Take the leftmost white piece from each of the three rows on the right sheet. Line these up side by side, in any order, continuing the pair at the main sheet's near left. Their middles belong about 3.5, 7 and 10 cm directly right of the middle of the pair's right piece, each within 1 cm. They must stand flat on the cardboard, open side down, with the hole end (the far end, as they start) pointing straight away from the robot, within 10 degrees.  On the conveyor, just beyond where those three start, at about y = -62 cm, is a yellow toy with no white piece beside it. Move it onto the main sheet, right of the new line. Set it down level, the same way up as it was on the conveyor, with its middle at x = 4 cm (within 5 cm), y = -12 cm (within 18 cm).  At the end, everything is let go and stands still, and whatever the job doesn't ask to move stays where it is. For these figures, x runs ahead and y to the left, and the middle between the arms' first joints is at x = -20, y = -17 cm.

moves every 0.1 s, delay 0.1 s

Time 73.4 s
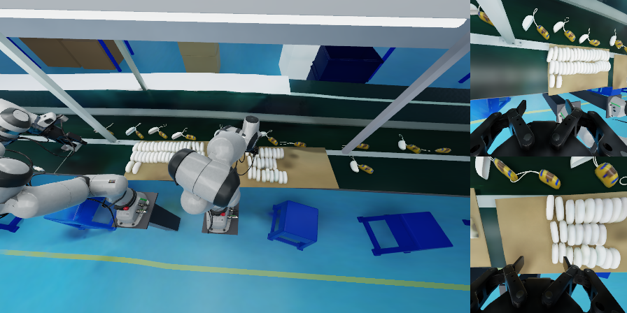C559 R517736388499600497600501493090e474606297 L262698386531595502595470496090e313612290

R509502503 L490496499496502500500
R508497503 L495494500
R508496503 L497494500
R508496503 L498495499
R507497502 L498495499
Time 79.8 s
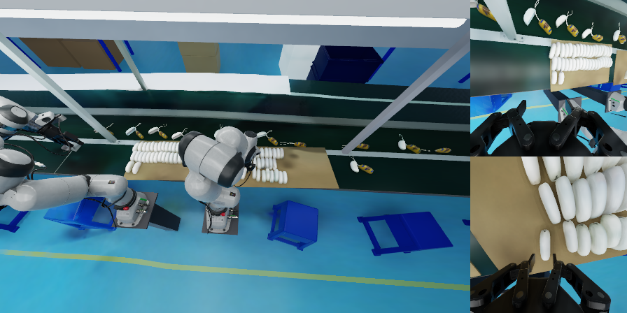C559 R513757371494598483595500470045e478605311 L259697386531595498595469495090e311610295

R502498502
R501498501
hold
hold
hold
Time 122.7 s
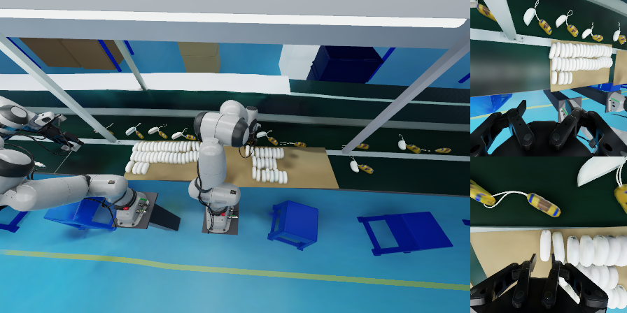C559 R522758423499598483600500493039e483616351 L259697386531595499595469495089e312610295

R498524496
R497521497
R495517497
R495513497
R496511497
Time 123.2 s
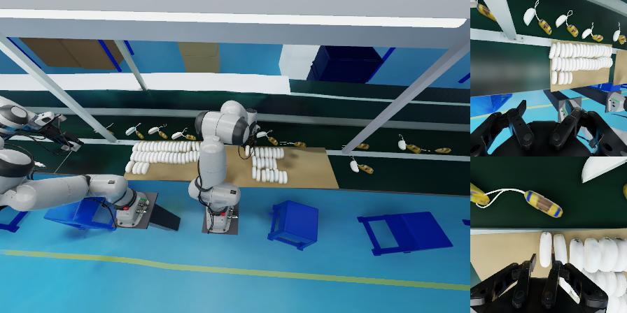C559 R521763423499598483600500492039e484618354 L259697386531595499595469495089e312610295

R496509496
R496507497
R496505497
R496504497
R496504497
R497504497
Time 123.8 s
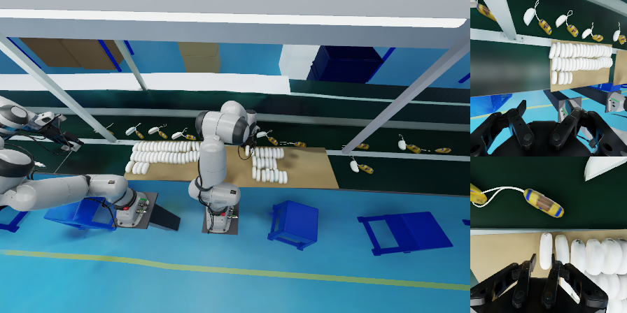C559 R520765422499598482600500493039e484619355 L259697386531595499595469495089e312610295

R498503498
R499502498
R500500499
hold
hold
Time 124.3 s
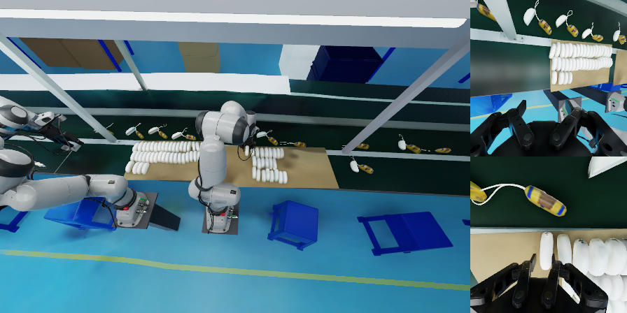C559 R520766422499598482600500493039e484619355 L259697386531595499595469495089e312610295

hold
R501499500500501500461
R501499500500501500461
R501499500500501500462
R501499500500501500474
R501499500500500500474
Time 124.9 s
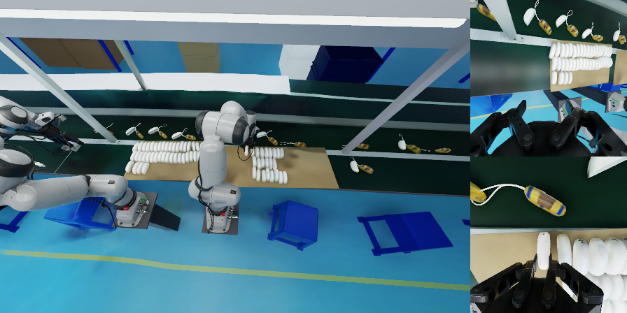C559 R520766422499598482600500492027e484619355 L259697386531595499595469495089e312610295

R501499500500500500474
hold
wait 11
R498494501
R498488501
R497473501
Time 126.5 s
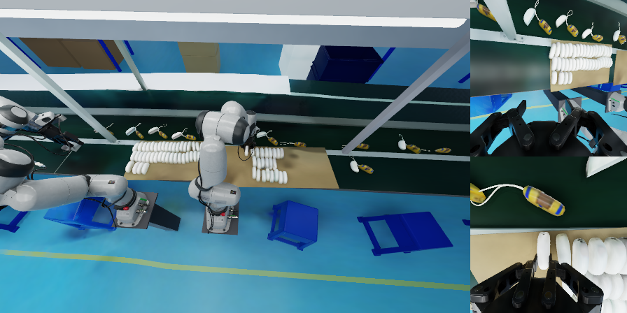C559 R520765422499598483600500492027e484618353 L259697386531595499595469495089e312610295

R496458499
R482452492
R469452486
R447467474499499499490
R429483462
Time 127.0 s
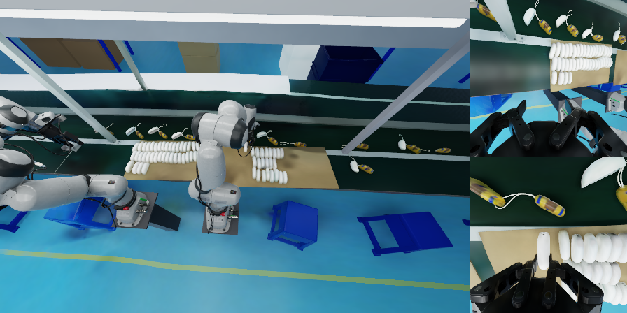C559 R514751422497599483600501492027e481613345 L259697386531595499595469495089e312610295

R417495453499498499490
R414500449499497498490
R415500452500497498490
R417499455501498498490
R418498458
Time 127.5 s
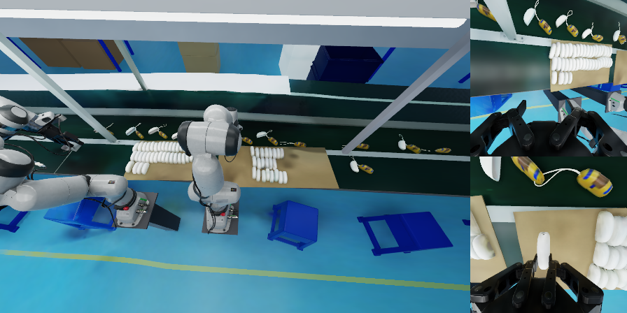C559 R482750408498598480600501495027e474607331 L259697386531595499595469495089e312610295

R417498461
R414498464
R413499467
R413499470
R413500472
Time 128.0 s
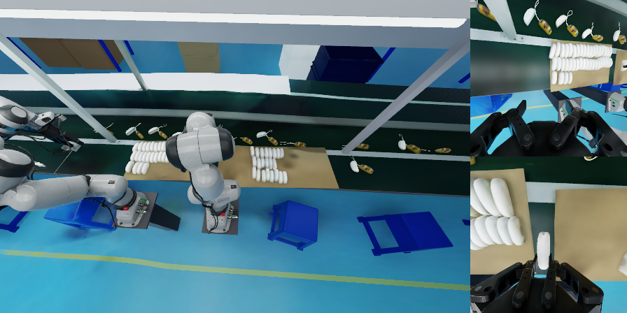C559 R449749396500598481600499496027e468606321 L259697386531595499595469495089e312610295

R413500474
R413500475
R413500477
R411500480
R408502483
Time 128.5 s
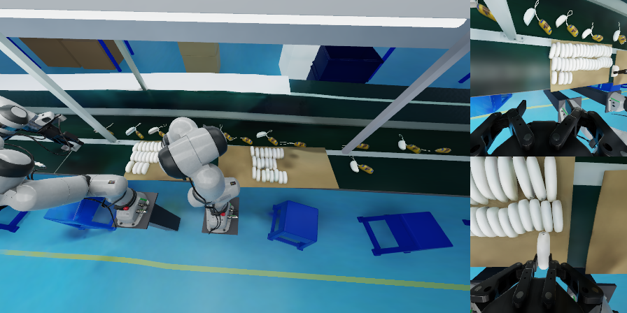C559 R417748385501599484600499496027e463606319 L259697386531595499595469495089e312610295

R406505484
R403508486497501503490
R402510488497501504490
R400511493497501510490
R400511496498501514490
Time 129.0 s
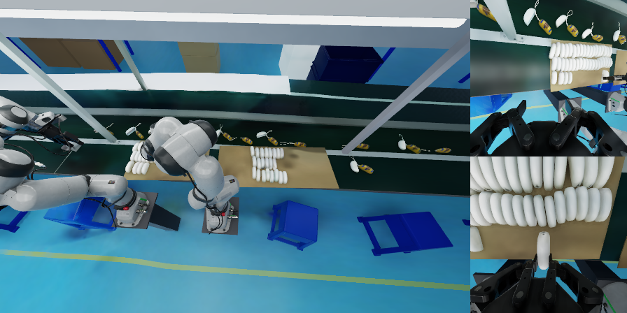C559 R383747379497599485600503497027e455608326 L259697386531595499595469495089e312610295

R400511499498502518490
R402511501498502520490
R410511502498502520490
R419511502498500520490
R436518503498500514490
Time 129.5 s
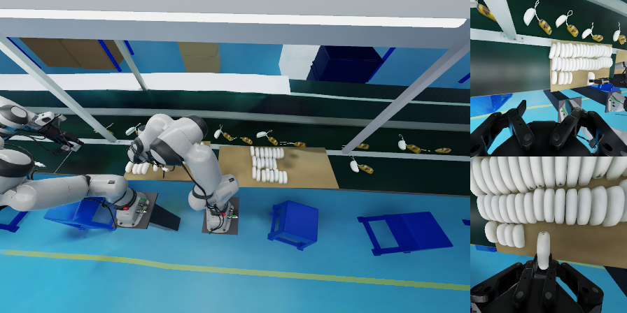C559 R350748379473595486596526495027e446614338 L259697386531595499595469495089e312610295

R450525504498499509490
R462533505498500505490
R469539505498499503490
R477538505
R482535506
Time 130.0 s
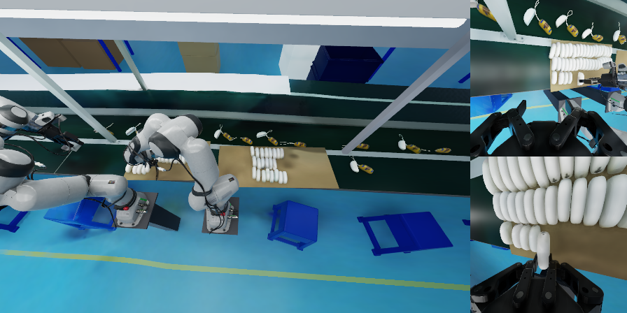C559 R337756379466593485594534494027e440621347 L259697386531595499595469495089e312610295

R486529506
R488524505
R491517504
R493513503
R495511503
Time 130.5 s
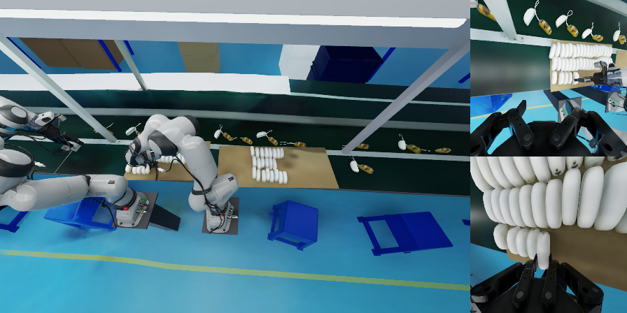C559 R334761380465592484594534494027e436625352 L259697386531595499595469495089e312610295

R496510503
R497510502
R497509502
R497507501
R498504501
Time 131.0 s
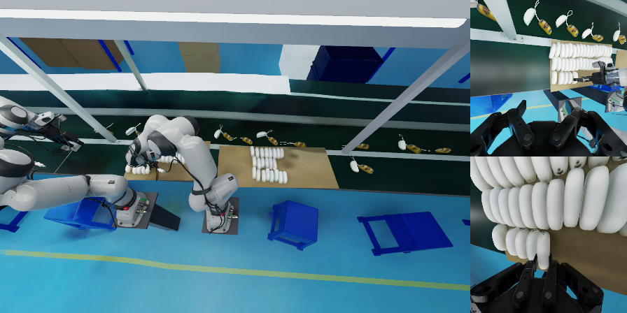C559 R333763381466593484594534495027e435627352 L259697386531595499595469495089e312610295

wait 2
R501498500
R502498499
R502498499
R502498499
R502498499
R502498499
R502498499
R502498499
R502498499
R502498499
R502498499
R502498499
R502499499
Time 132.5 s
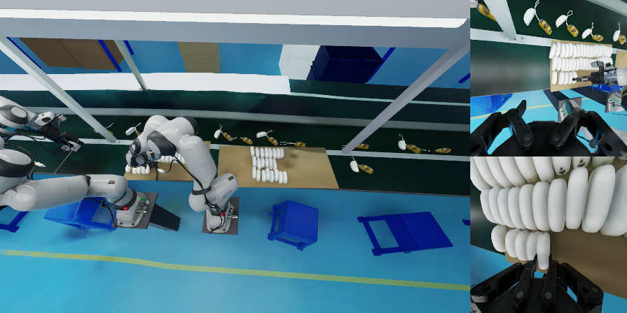C559 R333764381466593484594534496027e434627353 L259697386531595499595469495089e312610295

R502500498
R503500498
R503501498
R502500498
hold
hold
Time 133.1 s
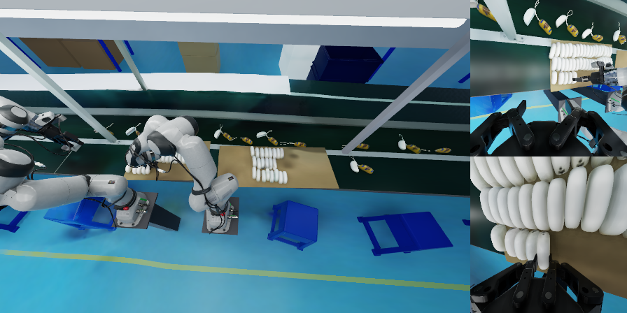C559 R333764381466593484594534496027e434627353 L259697386531595499595469495089e312610295

hold
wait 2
R500500500499501500514
R500500500499501500506
R500500500499501500506
hold
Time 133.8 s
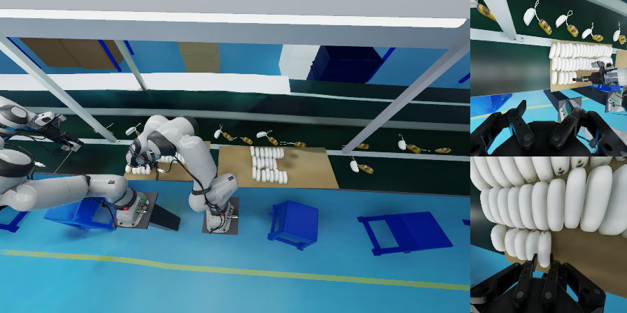C559 R333764381466593484594534496035e434627353 L259697386531595499595469495089e312610295

hold
hold
hold
hold
hold
hold
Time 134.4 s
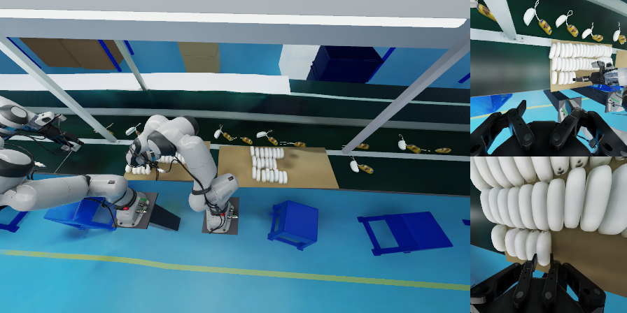C559 R333764381466593484594534495033e434627353 L259697386531595499595469495089e312610295

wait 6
R501496499
R502491499
R504482499
R506473499
R511465498
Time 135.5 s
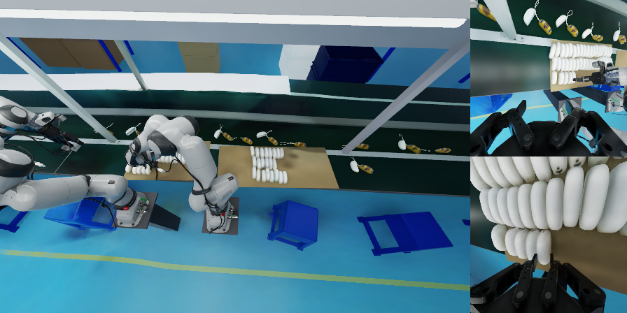C559 R334761381466592483594533494033e436625351 L259697386531595499595469495089e312610295

R517460497
R533457498
R546455500503499500500
R565466511505493499517
R578477520507488498517
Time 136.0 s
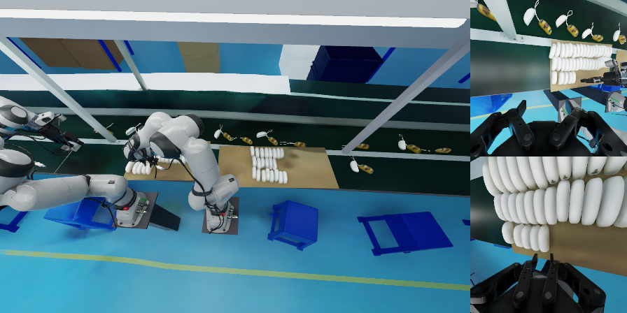C559 R344748381466592482594533494034e444617344 L259697386531595499595469495089e312610295

R586488528508485497517
R588494532508484497500
R588496533507484498500
R587495534507484498500
R586494534507484498500
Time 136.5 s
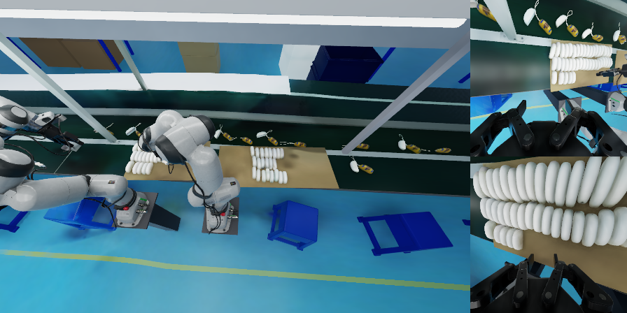C559 R377747392473595482595529514051e455610335 L259697386531595499595469495089e312610295

R585493535508484498500
R585493535508484497500
R586494535508483496500
R587494536508483495500
R587495536508483495500
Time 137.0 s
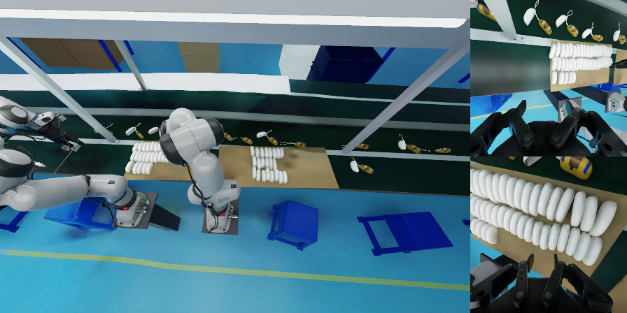C559 R409746404478596483591526532051e462608332 L259697386531595499595469495089e312610295

R587495537508483496500
R587495537508483496500
R587495537507482496500
R586494538507482495500
R585493540507482495500
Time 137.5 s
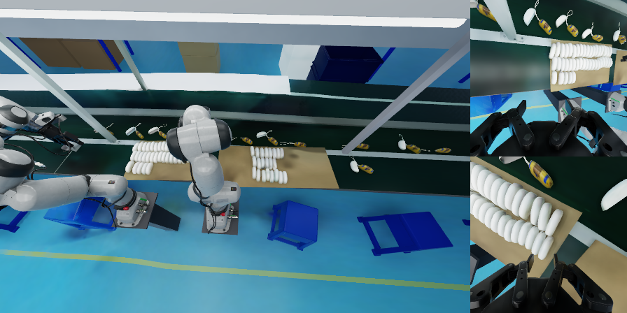C559 R443747416485598487585520550051e468608333 L259697386531595499595469495089e312610295

R584494543507482496500
R584496545506482496500
R585499546505482496500
R586501548505482495500
R587503549505482495500
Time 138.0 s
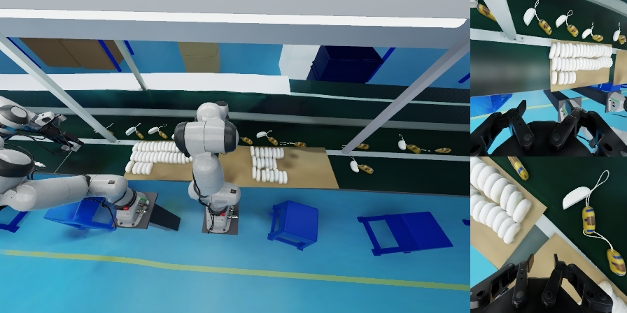C559 R475744427491599492574512566051e474609336 L259697386531595499595469495089e312610295

R588504550505482495500
R589504550505482495500
R586504550505483495500
R583505548504483495500
R572511544504485495500
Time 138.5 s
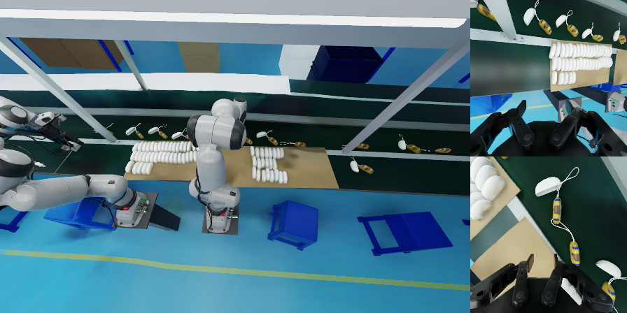C559 R506744440495600497561505579051e481613345 L259697386531595499595469495089e312610295

R561517539503486495500
R544529532502489495500
R532538527502492495500
R521537522502494496500
R514532519502495496500
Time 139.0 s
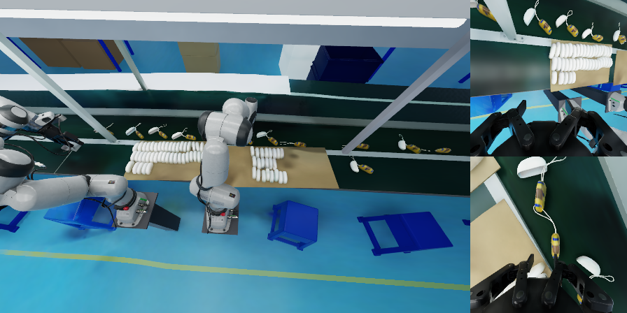C559 R520753446497600498555503584051e487619354 L259697386531595499595469495089e312610295

R512519517502495496500
R511509516502496496500
R511502515502496496500
R511499514502496496500
R510500514502496496500
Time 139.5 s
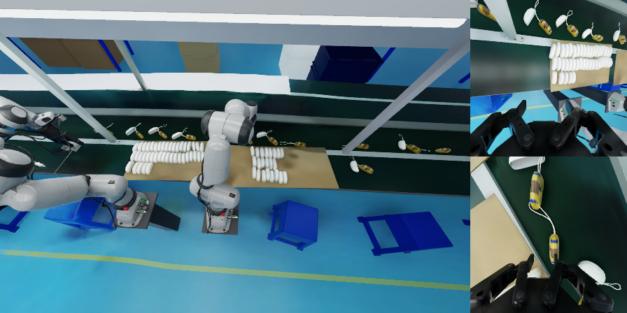C559 R520758447497600499554503584051e489622358 L259697386531595499595469495089e312610295

R510500513501496496500
R508502511501497497500
R506503508
R503504505
R501503502
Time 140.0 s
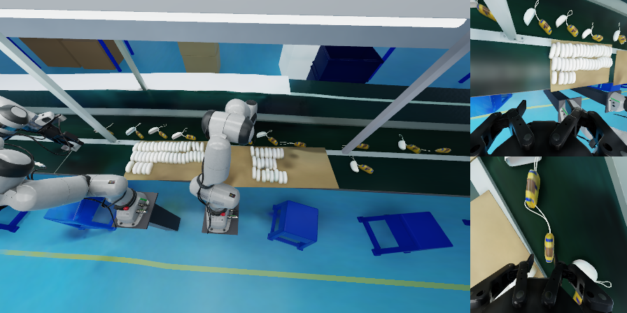C559 R523758450500600500552500586051e489623359 L259697386531595499595469495089e312610295

R499500501
R499498500
R499497499
R499498498
R499498498
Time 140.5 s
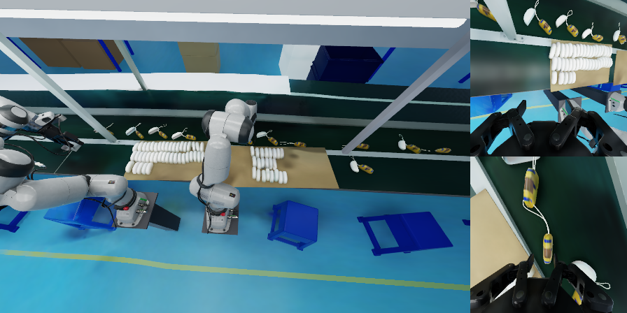C559 R523758451501600500551500586051e489623360 L259697386531595499595469495089e312610295

R499498498
R499498498
R499498498
R499498498
R499498498
R499498498
R499498498
R499498498
R499499497
R499500497
R499500497
R499501497
R499500498
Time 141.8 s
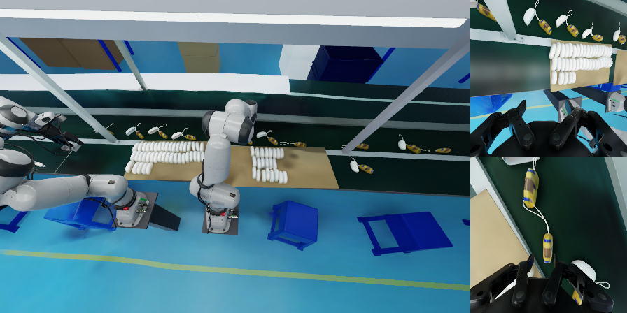C559 R523758450500600500551500586051e489623359 L259697386531595499595469495089e312610295

R499500498
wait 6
R500504503
R500508506500501500500
R500517509500502500500
R501527511
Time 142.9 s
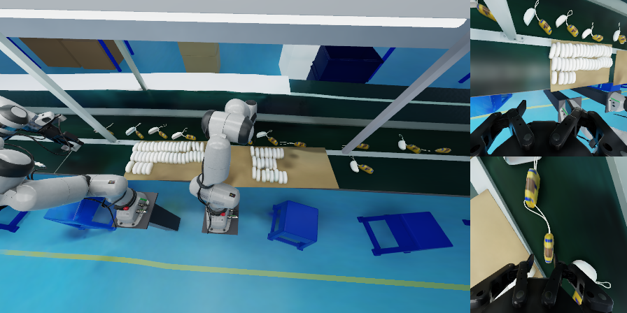C559 R523758450500600499552500586051e489623360 L259697386531595499595469495089e312610295

R501535512
R501540513
R501537513
R502532514
R502521515
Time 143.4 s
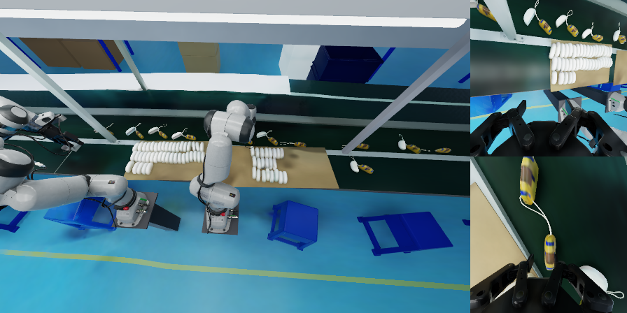C559 R523768449500600499552501585051e490627363 L259697386531595499595469495089e312610295

R502514514
R502509515
R502507514
R502507514
R502507513
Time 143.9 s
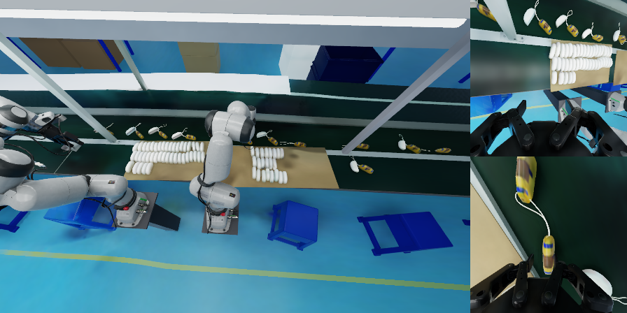C559 R523769450500600499552501585051e491629365 L259697386531595499595469495089e312610295

R501507512
R501507509
R501505505
R501502502
hold
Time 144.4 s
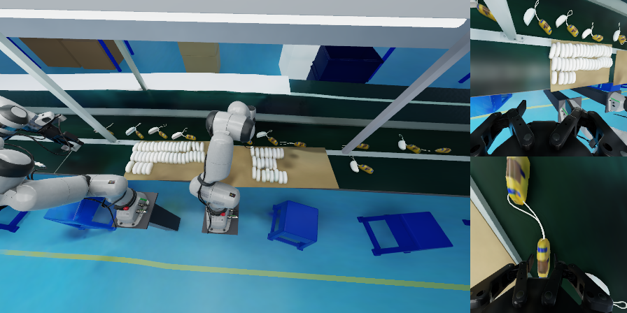C559 R523772453500600499553500585051e491631367 L259697386531595499595469495089e312610295

R500497499
R500497498
R499497497
R499497497
R499497497
R499497497
R499497497
R499498497
R499498497
R499499497
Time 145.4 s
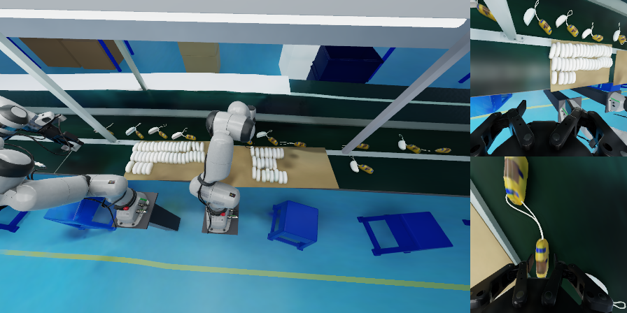C559 R523772454501600500553500585051e491631367 L259697386531595499595469495089e312610295

R499499496
R499500496
R499500496
R500500498
hold
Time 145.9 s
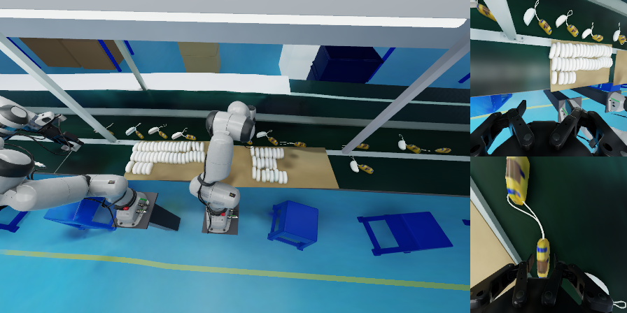C559 R523771453500600500553500585051e491630367 L259697386531595499595469495089e312610295

hold
hold
R500500500500501501460
R500500500500501501460
R500500500500500501460
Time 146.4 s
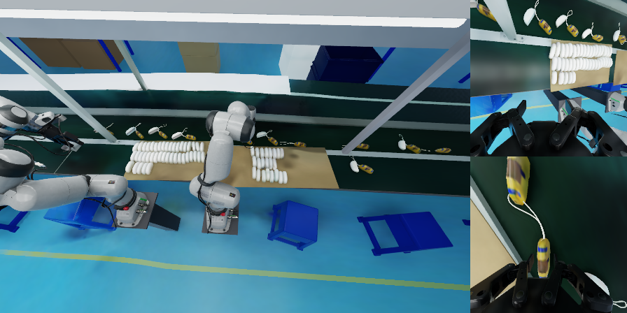C559 R523771453500600500553500585033e491630367 L259697386531595499595469495089e312610295

R500500500500500501467
R499500501500500500474
R499500501500500500474
R499500501500500500474
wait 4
R500495501
R500490501
R500474501
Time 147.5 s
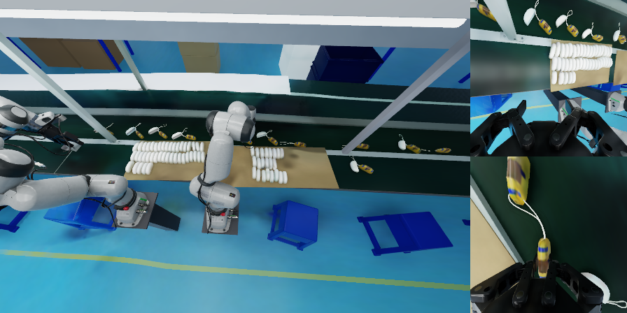C559 R523771452500600499553501585027e491629366 L259697386531595499595469495089e312610295

R501461501
R497448498
R492440495
R474451483
R457466471
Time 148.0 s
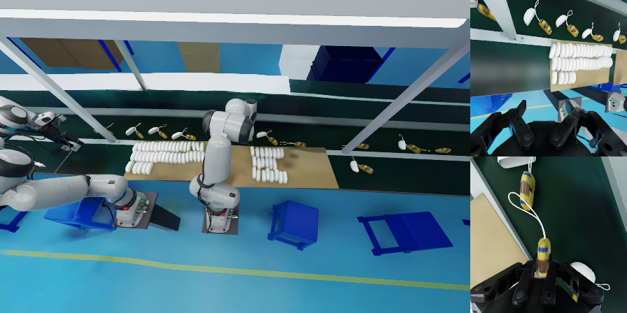C559 R521754453500600499553501585027e488623359 L259697386531595499595469495089e312610295

R439484458
R428496449
R424500447
R425500446
R427498447503500498490
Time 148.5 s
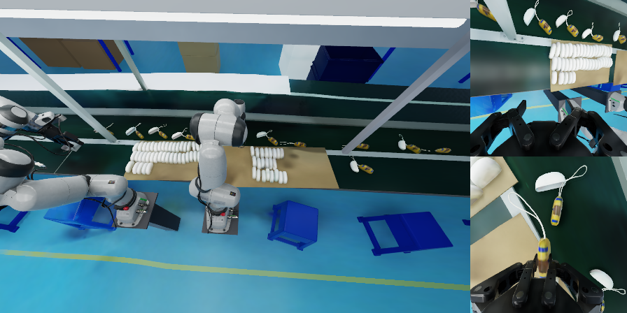C559 R495751437499600497553503585027e479613346 L259697386531595499595469495089e312610295

R429496448503500498490
R430495449503500499490
R430494450503500499490
R429494451504500499490
R427494453504500500490
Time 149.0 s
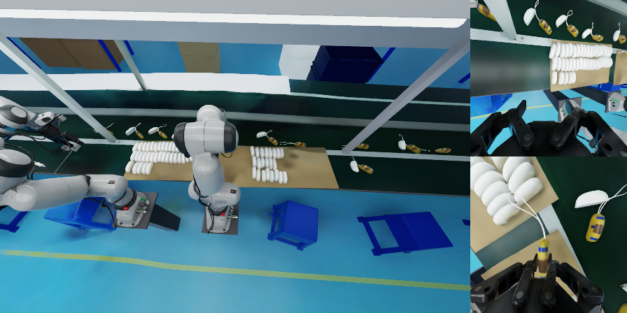C559 R467751418501600497553503585027e471608331 L259697386531595499595469495089e312610295

R426494453504501501490
R426494454504501501490
R426494455504501501490
R426494455504501501490
R426495456503501502490
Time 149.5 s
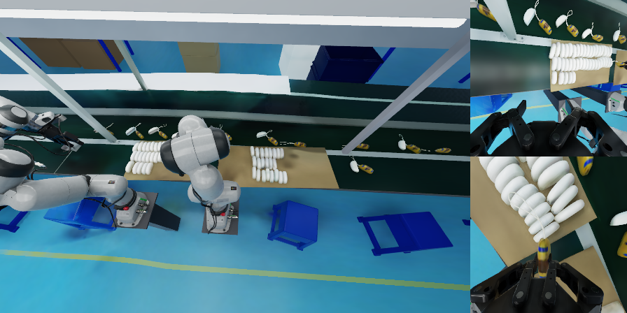C559 R439751398502600497552502585027e465606318 L259697386531595499595469495089e312610295

R425495456503501502490
R428495459503501502490
R430495461503501502490
R440497468503501502490
R448499474502501503490
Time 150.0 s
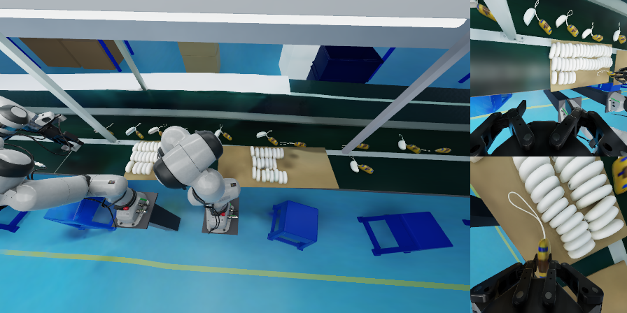C559 R413751381503600498552500585027e461606311 L259697386531595499595469495089e312610295

R461509485502501503490
R470519493501501504490
R479529499501501504490
R485538502500500503490
R489536503
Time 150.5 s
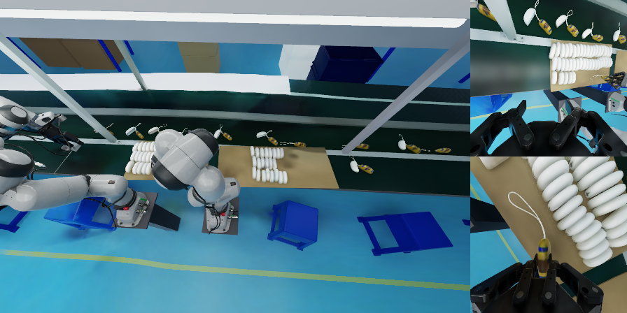C559 R405756376503600501553497585027e459606314 L259697386531595499595469495089e312610295

R490532504498501503490
R489524504498501503490
R489519506499500503490
R488511507
R488506508500500503490
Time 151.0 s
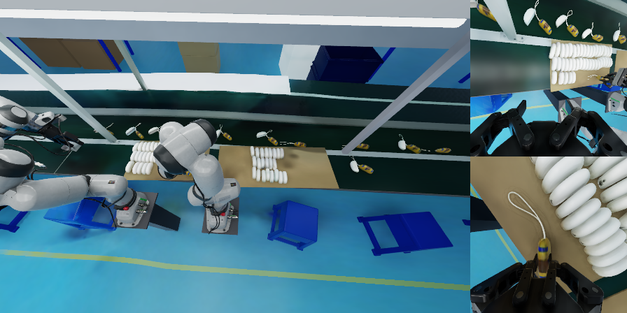C559 R405765374503600499553499585027e456608326 L259697386531595499595469495089e312610295

R488503509500501503490
R489502510
R489502510
R490502510
R491503508
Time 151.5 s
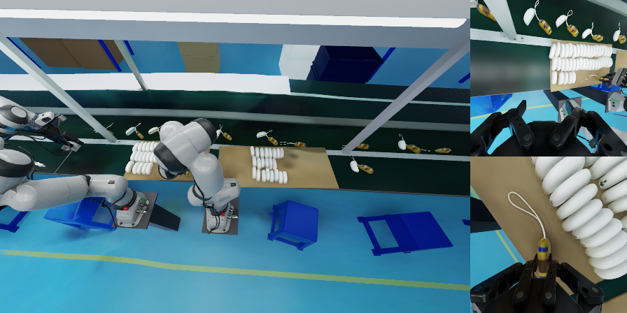C559 R404765375501600500553499585027e456608328 L259697386531595499595469495089e312610295

R493503504
R496503501
R498501500
hold
R501498500
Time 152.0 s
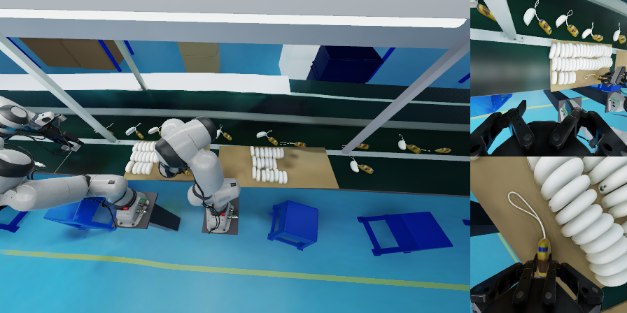C559 R402766377500600499554501584027e456609331 L259697386531595499595469495089e312610295

R501498500
R501498499
R501498499
R501498499
R501498499
R501498499
R501498499
R501498499
R501498499
R501498500
R502498500
R502499499
R503499499
R503500498
R503500498
